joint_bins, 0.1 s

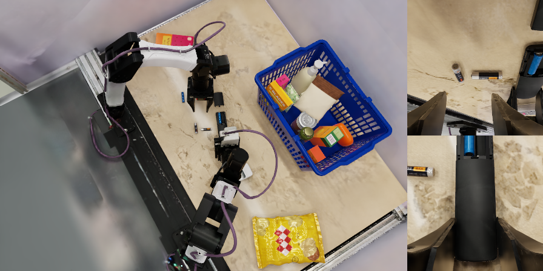R joints 35 106 38 36 -27 -17, 304 -11 19, 35 80 -48, 92 -40 0, 38. L joints -17 108 78 -63 14 -76, 285 139 65, -14 -21 -97, 86 -51 -2, 42. Camera 104 -206 1184, 12 21 -97, 86 -51 -1

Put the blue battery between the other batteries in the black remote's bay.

128 128 128 128 128 128 0 127 118 122 126 122 133 125
